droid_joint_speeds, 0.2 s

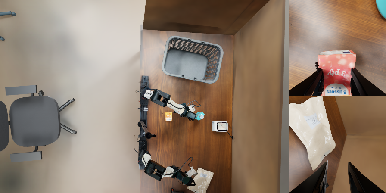R joints -24 97 41 30 9 -79, 411 -463 133, 76 -50 -42, 27 -34 90, 36. L joints -25 104 68 -49 -10 -41, 321 129 65, 17 11 -98, 28 -96 -6, 45. Camera -56 186 2009, 3 2 -100, 100 3 3

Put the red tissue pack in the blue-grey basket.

[0.00, 0.00, 0.00, 0.00, 0.00, 0.00, 0.66, 0.18, -0.29, 0.40, -0.68, -0.05, 0.12, 0.64]
